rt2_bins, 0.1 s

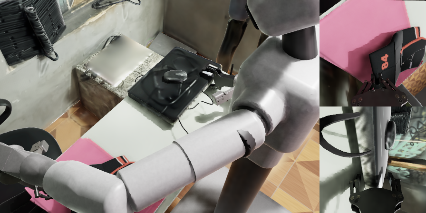R 331 -212 47, 92 3 -39, 39 1 92, 72. L 357 494 79, -15 -28 -95, -45 -83 32, 9. Camera -109 616 1002, 40 -48 -78, -77 -64 0

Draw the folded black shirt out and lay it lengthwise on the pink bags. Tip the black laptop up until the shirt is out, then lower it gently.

0 128 128 127 127 138 127 1 134 132 127 133 125 116 255
